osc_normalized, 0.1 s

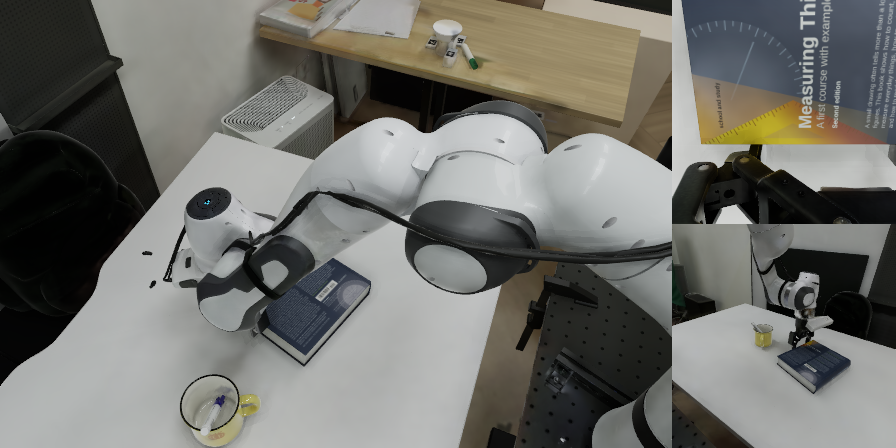R 691 -28 18, 0 -1 -100, -97 26 -1, 89. Camera 297 411 962, 26 -60 -76, -92 -40 0

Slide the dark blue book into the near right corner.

[-0.006, -0.086, 0.002, -0.018, 0.004, -0.058, -1.00]
